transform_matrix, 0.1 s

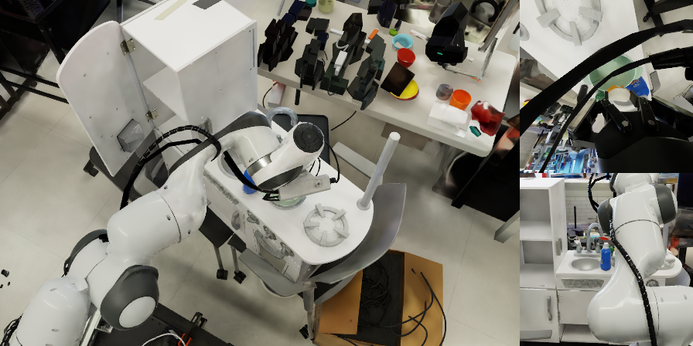R 800 -140 396, 22 27 -94, -74 67 2, 52. Camera 220 -415 1434, 45 27 -85, 51 -86 0
matrix: -0.635 -0.739 0.225 0.800 -0.689 0.674 0.269 -0.140 -0.350 0.016 -0.937 0.396; gripper: 0.052

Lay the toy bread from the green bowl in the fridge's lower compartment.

matrix: -0.639 -0.733 0.234 0.795 -0.688 0.680 0.255 -0.147 -0.346 0.002 -0.938 0.415; gripper: 0.013
